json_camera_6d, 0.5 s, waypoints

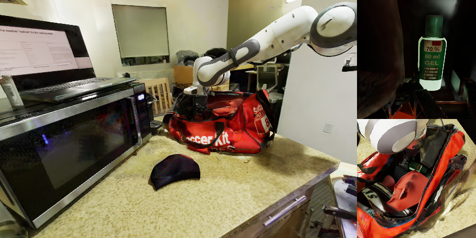R 112 31 881, -2 96 29, 94 12 -31, 50. Camera 406, -5 -93 -37
{"arm": {"position": [0.112, 0.031, 0.881], "rotation": [0.330, -0.270, 0.905, 0.944, 0.118, -0.309], "gripper": 0.050}}

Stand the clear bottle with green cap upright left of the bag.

{"arm": {"position": [0.111, 0.043, 0.899], "rotation": [0.336, -0.306, 0.891, 0.942, 0.126, -0.312], "gripper": 0.050}}
